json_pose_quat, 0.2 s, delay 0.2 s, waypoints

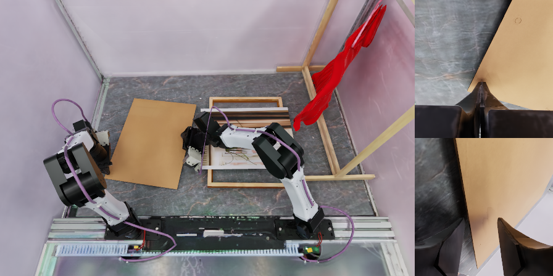R 368 129 26, 13 71 -70, 10 69 72, 42. L 226 443 18, 11 5 -99, 18 -98 -3, 0. Camera -163 10 952, 50 3 -87, 0 -100 -3
{"right": {"position": [0.368, 0.129, 0.026], "rotation": [0.042, 0.072, 0.918, 0.387], "gripper": 0.042}, "left": {"position": [0.226, 0.443, 0.018], "rotation": [0.022, -0.994, -0.091, -0.058], "gripper": 0.000}}

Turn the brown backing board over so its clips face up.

{"right": {"position": [0.368, 0.142, 0.029], "rotation": [0.034, 0.080, 0.907, 0.411]}, "left": {"position": [0.217, 0.438, 0.003], "rotation": [0.021, -0.995, -0.090, -0.044]}}
